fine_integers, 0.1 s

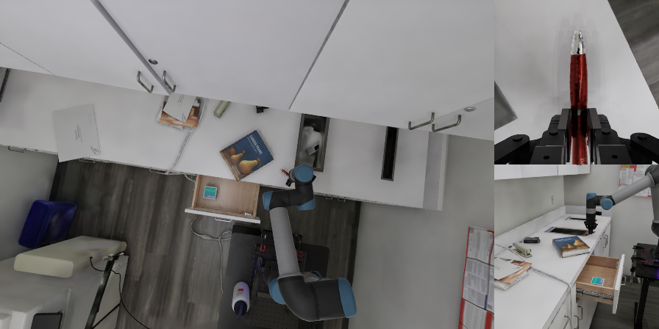R 570 3 51, -1 0 -100, -88 48 0, 12. Camera 479 235 1349, 9 1 -100, 13 -99 0
57035,253,5096,16047,-26952,-46,1164

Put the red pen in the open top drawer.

57037,251,6509,16054,-26990,-29,22
